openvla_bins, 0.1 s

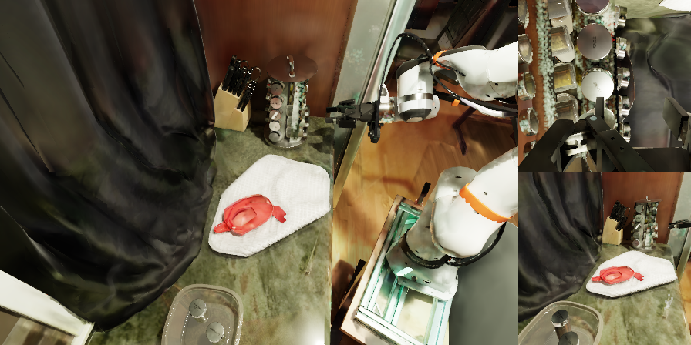R 252 -211 1051, -95 1 31, -20 73 -65, 59. Camera 880, 0 -63 -78

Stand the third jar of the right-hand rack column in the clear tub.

128 128 128 129 128 128 169
